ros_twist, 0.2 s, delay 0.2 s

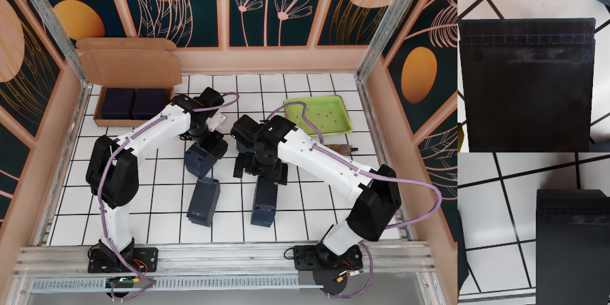R 195 -98 154, 3 4 -100, -17 -98 -4, 92. L 335 60 107, 16 -11 -98, -58 -81 0, 91. Camera -166 -7 939, 49 -1 -87, -2 -100 0

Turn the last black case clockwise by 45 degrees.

right_twist: {linear: {x: 0.265, y: 0.001, z: -0.028}, angular: {x: 0.01, y: 0.01, z: 1.12}}
right_gripper: {position: 0.092}
left_twist: {linear: {x: -0.248, y: 0.005, z: 0.069}, angular: {x: 0.11, y: 0.32, z: 0.52}}
left_gripper: {position: 0.092}
